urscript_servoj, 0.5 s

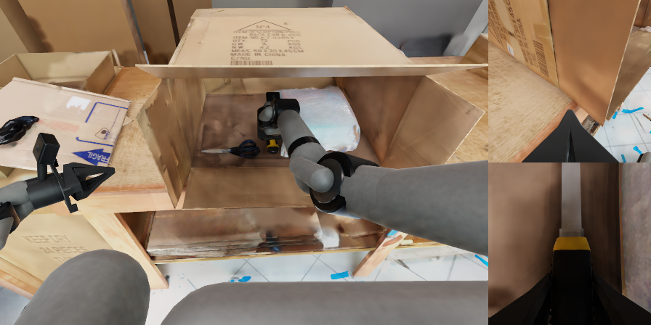R joints -28 -30 14 -52 -18 45 7, 708 -27 27, 63 2 -78, 3 -100 0, 34. L joints 37 41 57 -125 41 19 -75, 416 355 159, 65 -71 -26, -74 -68 -1, 0. Torso joints 709. Base. Camera 64 59 541, 70 1 -71, 0 -100 -1
servoj([-0.4948, -0.5268, 0.2445, -0.9036, -0.3158, 0.7920, 0.1297]) # right
rq_move(159) # right
servoj([0.6390, 0.7103, 0.9934, -2.1806, 0.7087, 0.3329, -1.3051]) # left
rq_move(255) # left
set_torso([0.709])
set_base([0.000, 0.000, 0.0000])

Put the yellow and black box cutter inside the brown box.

servoj([-0.5528, -0.5414, 0.3155, -0.8263, -0.3570, 0.7524, 0.1303]) # right
rq_move(177) # right
servoj([0.6343, 0.7126, 1.0003, -2.1915, 0.7090, 0.3510, -1.3051]) # left
set_torso([0.704])
set_base([0.000, 0.000, 0.0006])
